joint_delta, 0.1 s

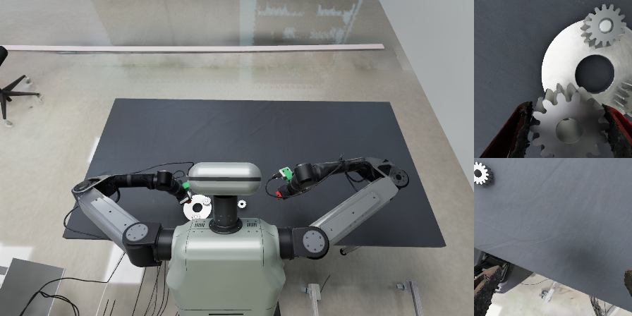R joints 50 118 -19 0 -88 78, 234 -254 238, 13 4 -99, 37 -93 1, 92. L joints -17 125 -37 32 76 -29, 288 201 88, 11 -23 -97, -88 -47 1, 50. Camera -156 -33 1198, 51 0 -86, -1 -100 0

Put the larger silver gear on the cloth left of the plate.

R502500496502500496500 L476494514487503492458
